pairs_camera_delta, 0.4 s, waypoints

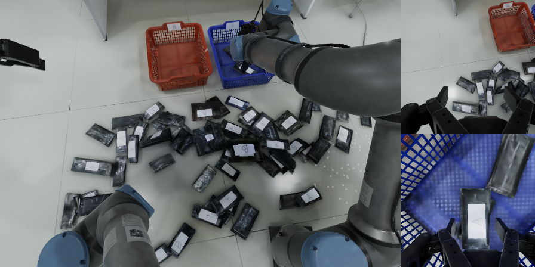R 217 -314 928, -14 32 94, 59 -73 34, 67. L -367 -139 404, -3 -7 100, 100 -1 3, 88. Camera 753, 1 -42 -91

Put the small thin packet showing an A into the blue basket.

R: position x=+1 y=-8 z=-92 rotation rx=+1.4 ry=-3.4 rz=-2.4 grip=+1
